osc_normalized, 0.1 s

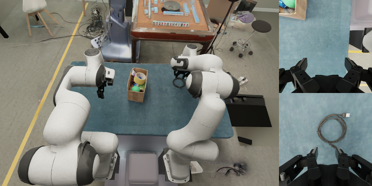R 612 -315 130, -1 0 -100, -9 -100 0, 42. L 330 250 313, -2 0 -100, -100 1 2, 85. Camera -199 33 1148, 53 -1 -85, 2 -100 3

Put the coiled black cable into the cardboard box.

[0.026, -0.077, -0.032, 0.000, 0.000, 0.000, 0.00, 0.000, 0.000, 0.000, 0.000, 0.000, 0.000, -1.00]
